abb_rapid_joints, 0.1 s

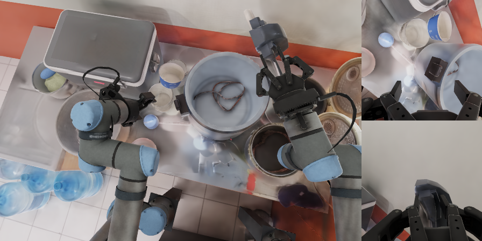R joints 101 -87 88 -181 -70 -24, 601 46 704, 85 53 2, 48 -78 40, 38. L joints 93 -107 97 -101 -103 -57, 443 402 450, 37 -20 -91, 75 -51 42, 88. Camera 278 159 1224, 19 13 -97, 25 -96 -8
T_ROB_R: MoveAbsJ [101.4,-87.3,87.7,-181.3,-69.6,-23.8], vmax, fine, tool0;
T_ROB_R: g_MoveTo 38.0;
T_ROB_L: MoveAbsJ [93.4,-107.1,96.9,-101.1,-102.6,-56.5], vmax, fine, tool0;
T_ROB_L: g_MoveTo 87.6;

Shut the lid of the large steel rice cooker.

T_ROB_R: MoveAbsJ [110.8,-86.6,91.6,-185.5,-78.9,-34.6], vmax, fine, tool0;
T_ROB_R: g_MoveTo 37.5;
